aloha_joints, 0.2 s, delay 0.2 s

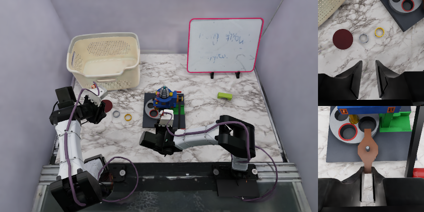R joints 78 107 62 -24 58 68, 203 24 60, 86 -2 -52, -4 -100 -2, 15. L joints 17 55 49 -51 39 45, 234 298 175, 59 -45 -67, -61 -80 0, 29. Camera -168 55 940, 49 -1 -87, -1 -100 1
[0.305, 0.966, 0.863, -0.897, 0.675, 0.781, 0.31, 1.356, 1.864, 1.075, -0.426, 1.008, 1.188, 0.16]

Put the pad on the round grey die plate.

[0.305, 0.966, 0.863, -0.897, 0.675, 0.781, 0.31, 1.325, 1.873, 1.074, -0.375, 1.016, 1.120, 0.00]
